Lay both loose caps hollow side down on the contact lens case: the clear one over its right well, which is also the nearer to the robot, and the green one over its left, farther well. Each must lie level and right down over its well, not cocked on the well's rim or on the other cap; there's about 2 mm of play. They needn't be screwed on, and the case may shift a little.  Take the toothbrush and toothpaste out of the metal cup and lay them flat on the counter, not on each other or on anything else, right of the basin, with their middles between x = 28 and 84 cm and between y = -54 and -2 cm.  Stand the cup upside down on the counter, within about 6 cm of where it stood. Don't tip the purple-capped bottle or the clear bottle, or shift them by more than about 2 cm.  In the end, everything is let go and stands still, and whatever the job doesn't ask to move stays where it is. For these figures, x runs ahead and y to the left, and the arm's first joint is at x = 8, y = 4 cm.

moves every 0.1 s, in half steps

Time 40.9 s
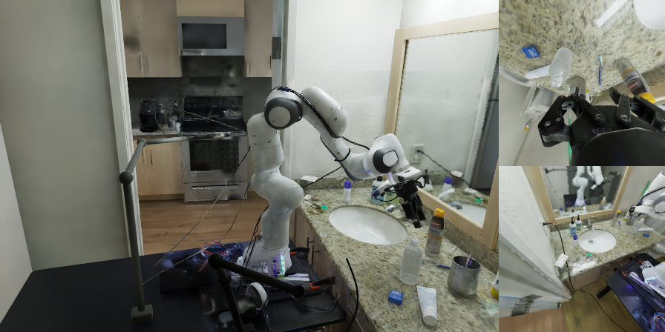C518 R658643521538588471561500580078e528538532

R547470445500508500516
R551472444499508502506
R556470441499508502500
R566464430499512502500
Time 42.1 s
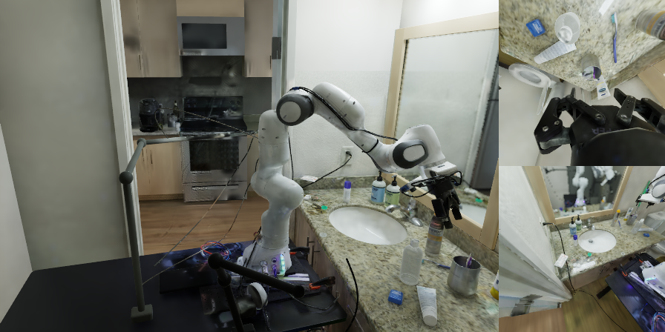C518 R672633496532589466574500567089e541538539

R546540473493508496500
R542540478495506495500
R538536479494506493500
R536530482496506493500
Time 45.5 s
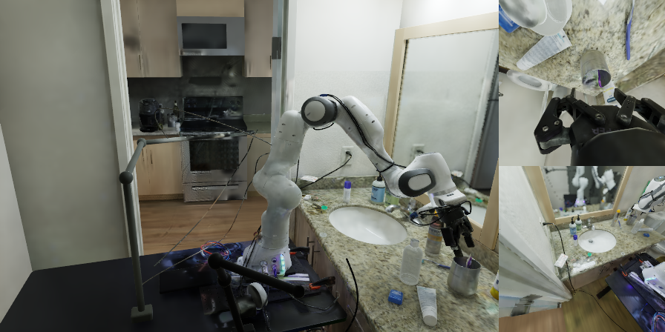C518 R680655488531587463579498561089e564545550

R528538480494496502500
R523520487496496501500
R518510491
R514506492
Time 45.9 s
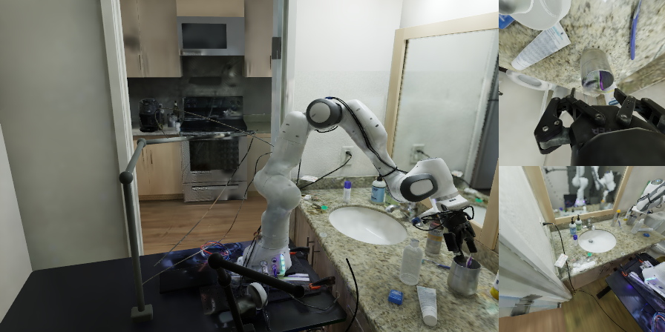C518 R682658486531587462579499561089e568548550

R511506495
R511508495
R509508495498498501460
R507506496498498501460
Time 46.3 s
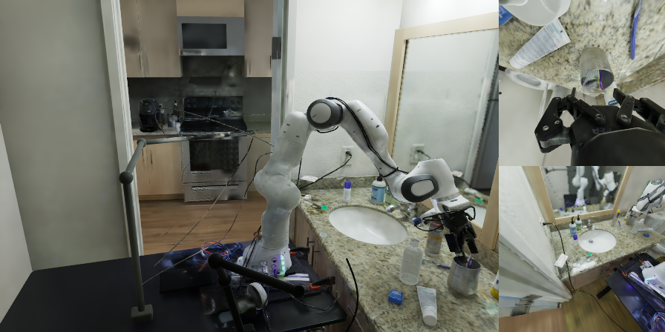C518 R683658486532587462578499562081e569548550

R505504496498500501460
R502502499498500501460
R500500500500500500460
R499498502500500500460
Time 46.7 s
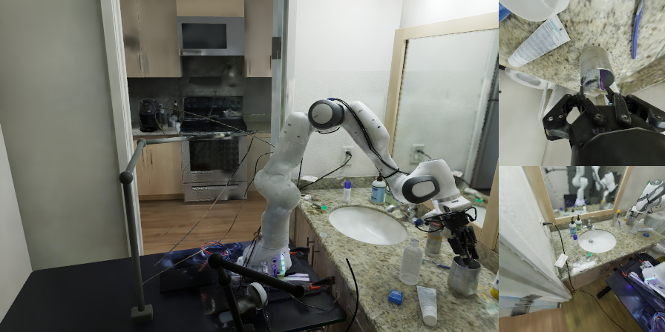C518 R683659485531587461578500563054e570549551

R499500502500500500460
R499500502500500500460
R499500502500500500460
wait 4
R499478502
R499458502
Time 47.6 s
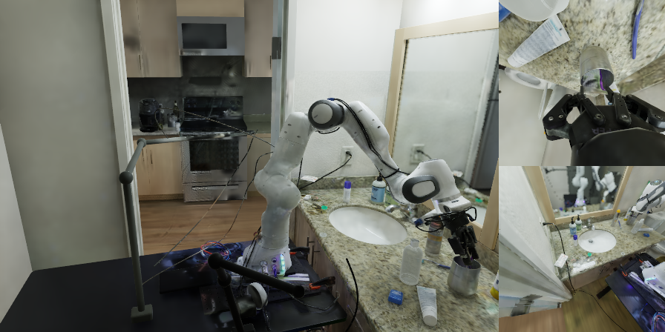C518 R684658486532586461578500563054e569548550

R498422501
R494392500
R487370499
R484360500
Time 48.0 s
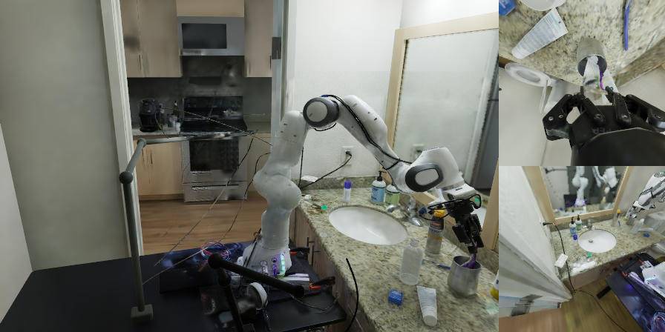C518 R686645486533586461578499563054e564546549

R479358500
R479362500
R471386502517506508490
R464410504532510510490
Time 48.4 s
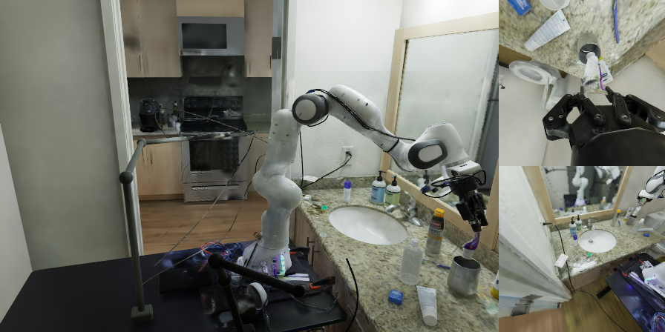C518 R684627486532588464579497561054e555541545

R460428507544512510490
R463438508549512511490
R461448509551512511490
R458454514551512511490
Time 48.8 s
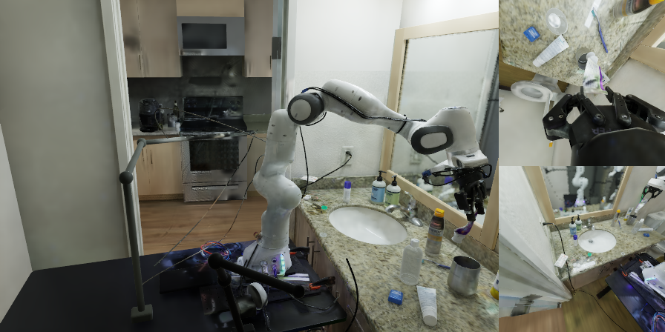C518 R679619488526595485583486553054e552540543

R447470519551514513490
R437484522550514515490
R424504525548512516490
R414518528544512515490
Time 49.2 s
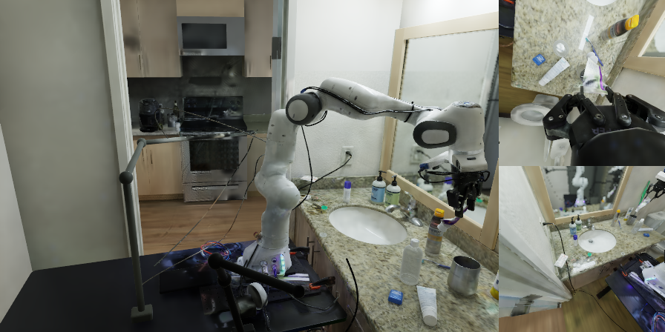C518 R671618491519598507588480543054e551540541

R428518524534510511490
R424528525530508512490
R419536531530508512490
R410544533533508514490
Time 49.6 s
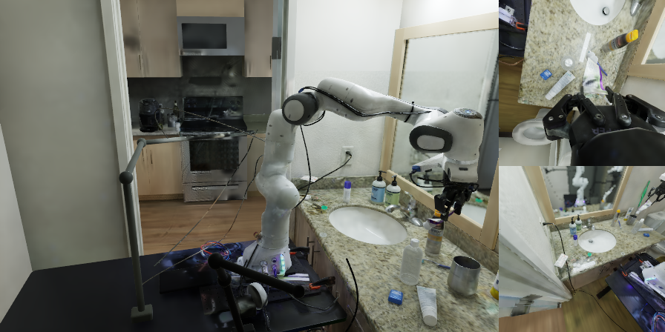C518 R661622494514597520591480536054e549540539

R428532526525508510490
R426534525525508508490
R421534528527508509490
R410542533530508510490
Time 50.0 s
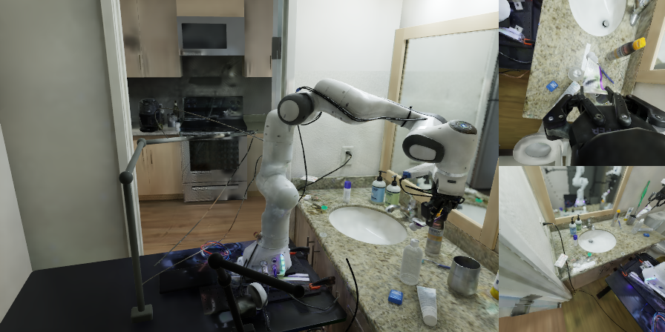C518 R652629496509595530593481531054e546539537

R425532527525508510490
R423534528527508509490
R419534531527508509490
R411540531530510510490
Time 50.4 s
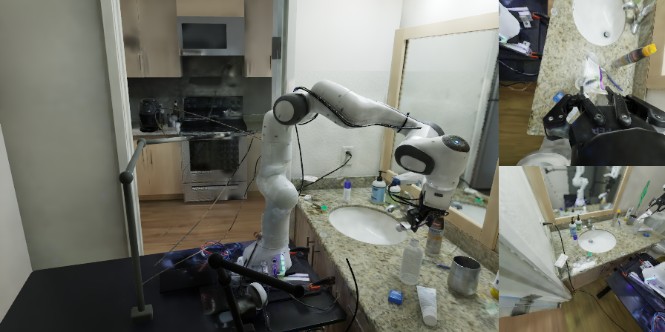C518 R642635500506591541595483526054e543539536

R426532525525508508490
R425532527527508509490
R423534530527510509490
R415540532530510512490
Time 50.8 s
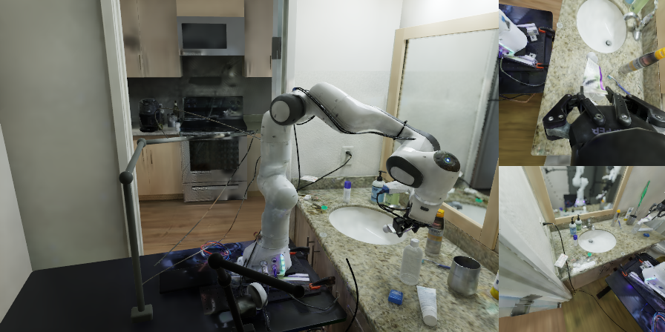C518 R632642503503586551597485521054e541538535

R430530526525510510490
R432536523525510510490
R434544523526510511490
R430556524528510513490
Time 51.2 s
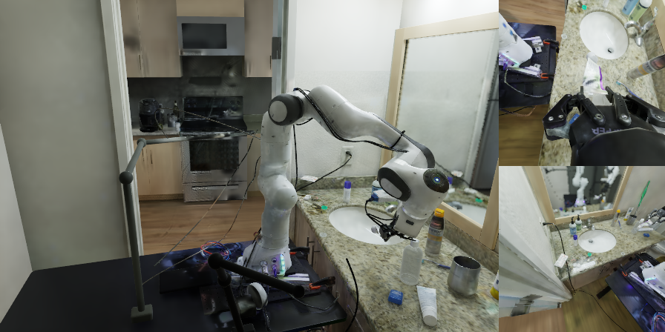C518 R623648507501580560598487516054e541539534

R434572518528508517490
R442584514528508517490
R449590510526508520490
R464570504517506518490
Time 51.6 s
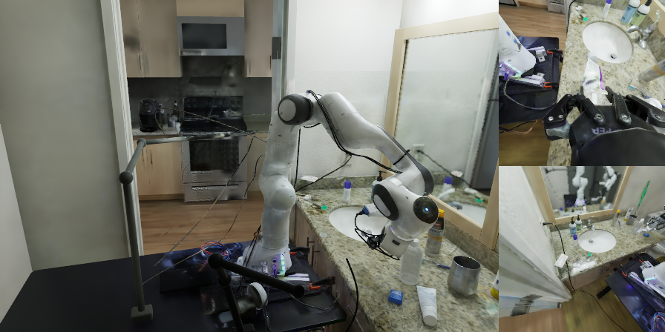C518 R615659510499571570599491511054e551541535

R469574500516504519490
R475576501517504516490
R477578500519504516490
R482564495514504515490
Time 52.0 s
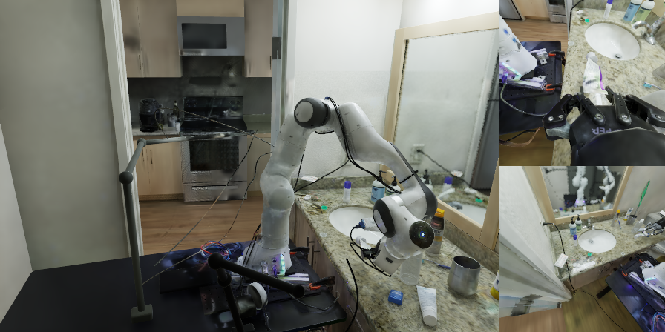C518 R611670512496566575599496509054e564546535

R487558491511502511490
R493548491509502510490
R498540494506502507490
R500534494506502507490
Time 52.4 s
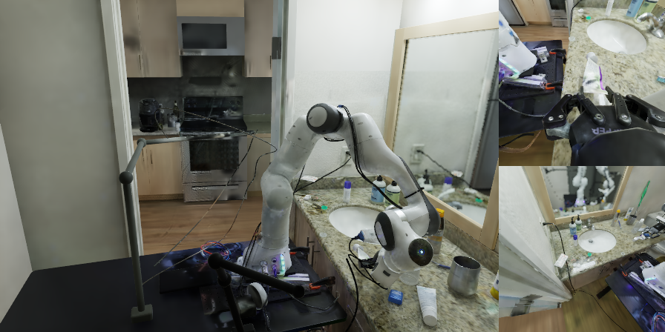C518 R610679511494563577600498509054e573552534

R500526494505502505490
R500520494505502505490
R500516494503502503490
R500514494
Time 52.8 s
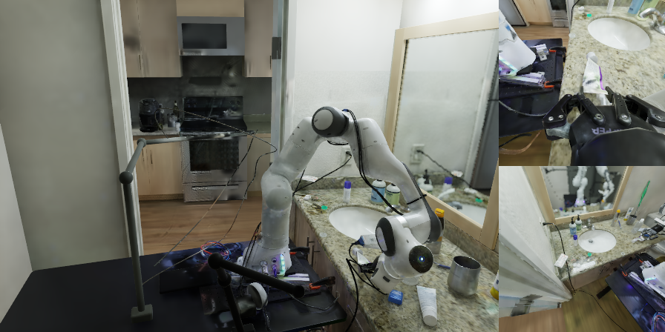C518 R610683511493563578600499510054e577555534

R500512494
R500514494
R500512494
R500508494
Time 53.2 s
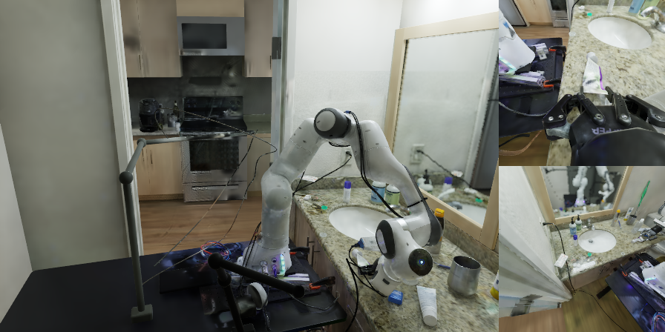C518 R610685512493562578599499510054e578556534

R500504494
R500502494
R502500493
R500500494
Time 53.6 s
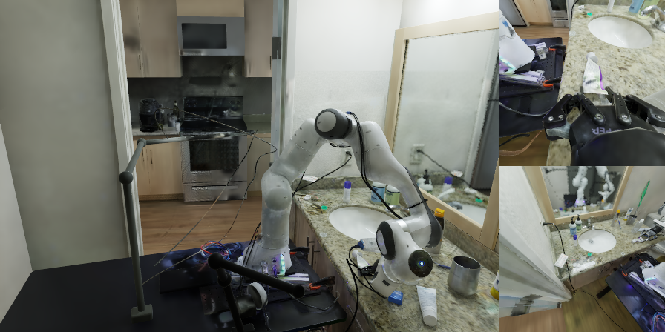C518 R610686511493562578600499510054e579557533

R501498496
hold
hold
R501498504
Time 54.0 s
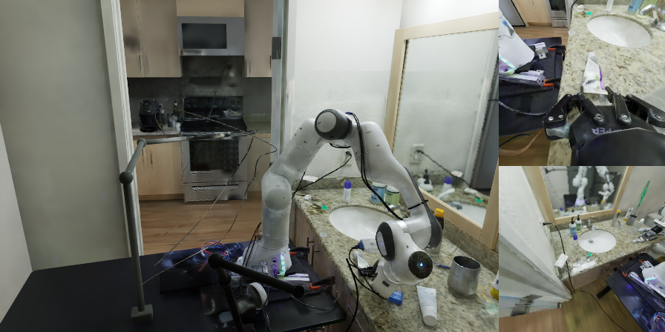C518 R610686510494562578600499509054e579557533

R501498504
hold
hold
hold
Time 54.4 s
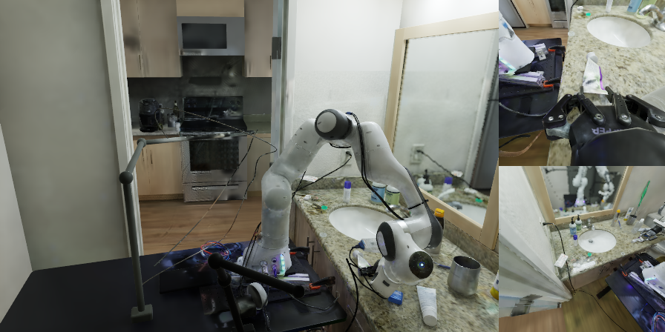C518 R610686511493562578600500509054e579557533

hold
hold
R498498501500500500522
R498498501500500500522
R498500499500500500522
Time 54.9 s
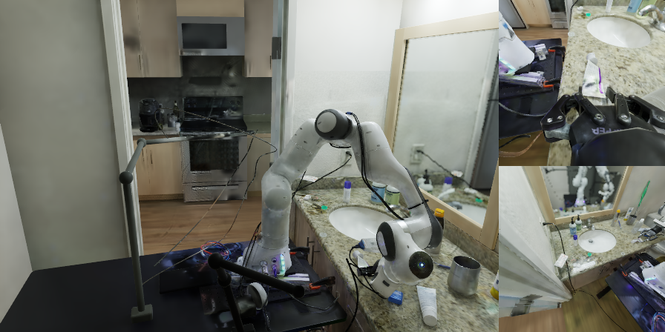C518 R610686511493562578600500509066e579557533

R499500498500500500515
R499500498500500500506
hold
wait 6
R498464501
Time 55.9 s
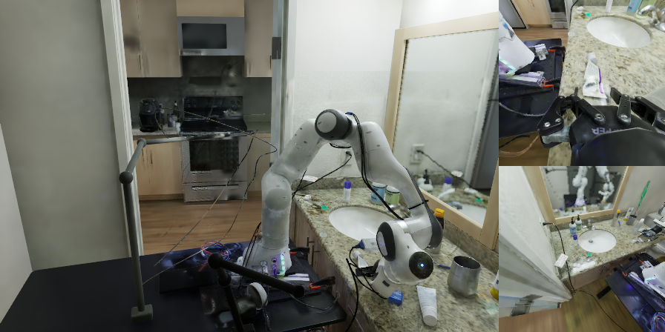C518 R610686511493562578600500508076e579557532

R498426501
R511408480504504499500
R521398463508506498500
R532418443512508499500
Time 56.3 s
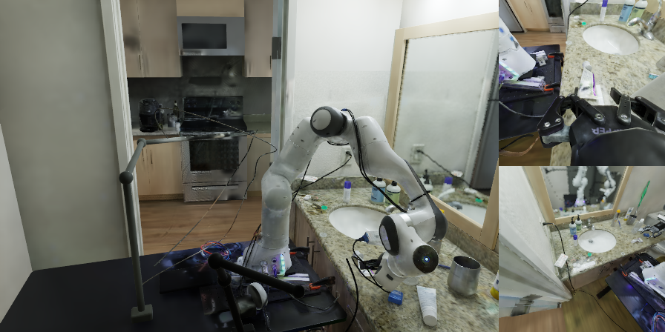C518 R613675507497559581600499505076e576555531

R534446428514510498500
R537472417516510500500
R531494440513508501500
R542504443515508500500
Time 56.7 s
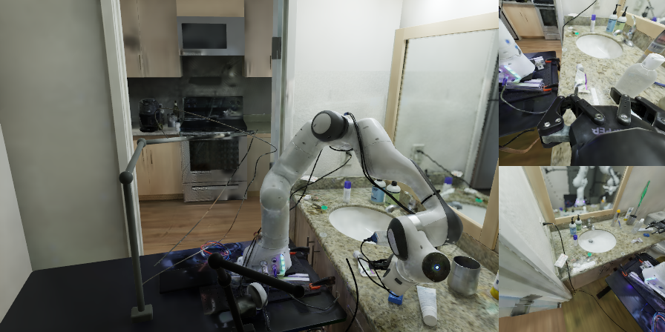C518 R617667497503554584600497499076e577558525

R553506444517508501500
R563500437518510499500
R574498432520512498512
R580496430520514498512
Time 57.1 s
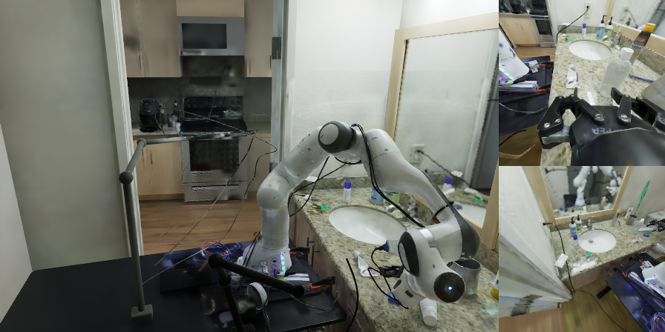C518 R624666489509546588600496492078e581566516

R584494435523514500510
R589492446523512500500
R595492455523512500500
R599494462522510498500
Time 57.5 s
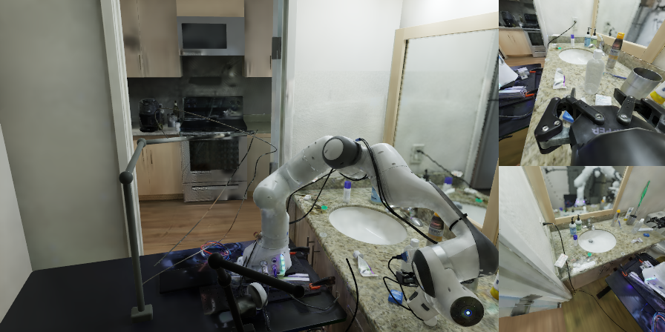C518 R637663480518534592598496482089e583577505

R603494474522510498500
R603492482523510500500
R603492488523512500500
R603492498523512500500
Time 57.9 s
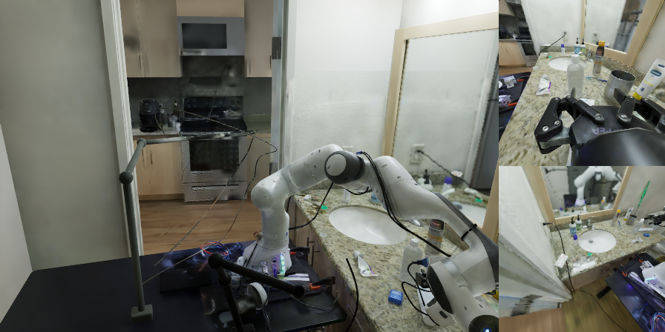C518 R652661477525524594597496475089e584587499

R603492505522512498500
R596492511520510498500
R574496511516508500500
R565498509515506500500
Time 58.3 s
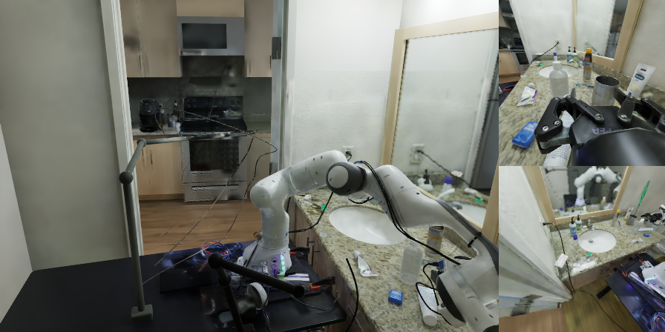C518 R664659478530515594595498470089e585593496

R560500506513508501500
R557500505511508501500
R551502504509508502500
R547504504506508500500
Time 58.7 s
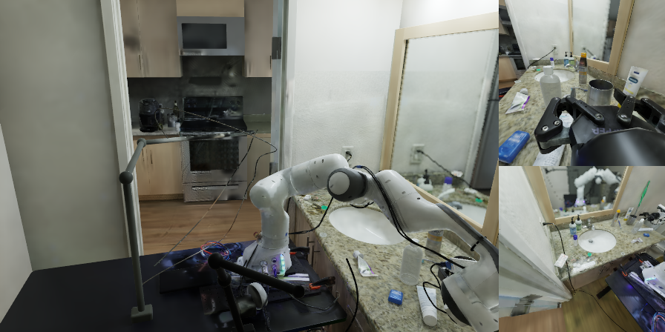C518 R670658479532509594595499468089e585597495

R543506505506508500500
R540508503504508501500
R538508502504508501500
R536508502504506501500
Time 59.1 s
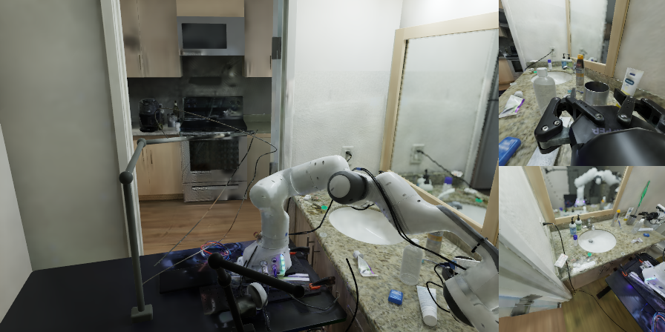C518 R674657480533507594594499467089e585598495

R536508502505506503500
R530510502505506503500
R525510501502506501500
R521510500501506502500
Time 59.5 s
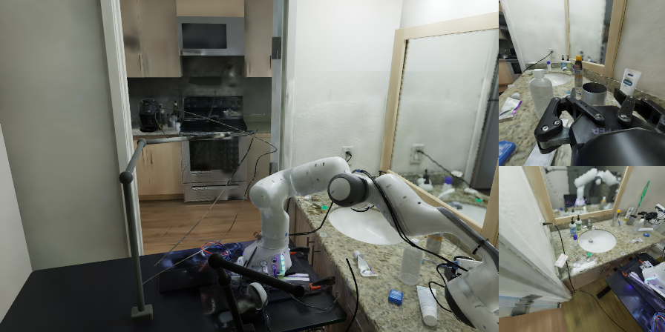C518 R676657480534505594594500466089e586600495

R518510499
R518510499
R516510500
R515508502
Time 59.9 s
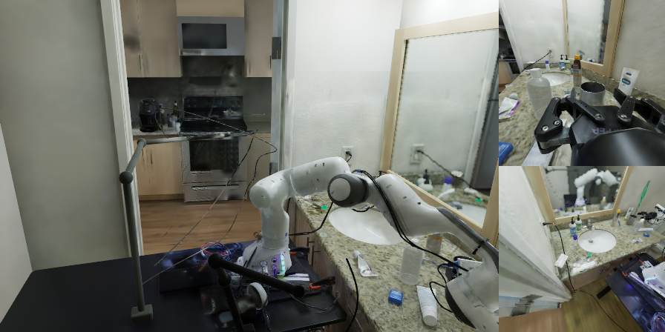C518 R677658480535506593594500465089e586600495

R509506502
R504502501
hold
hold
